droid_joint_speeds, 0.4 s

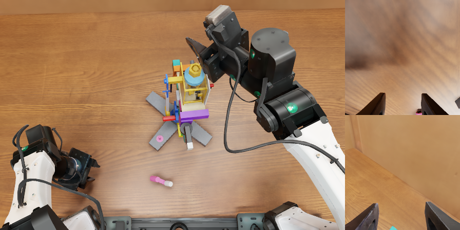R joints 25 77 77 -17 -13 -10, 380 -29 400, 75 60 -26, 65 -75 13, 47. L joints 27 74 34 -57 21 -39, 158 260 55, 5 -37 -93, 91 -37 19, 36. Camera 21 36 913, 34 -1 -94, -2 -100 0

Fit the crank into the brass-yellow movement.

[0.25, 0.07, 0.13, -0.15, -0.02, 0.01, 0.51, 0.20, 0.07, 0.00, 0.04, 0.03, 0.23, 0.63]
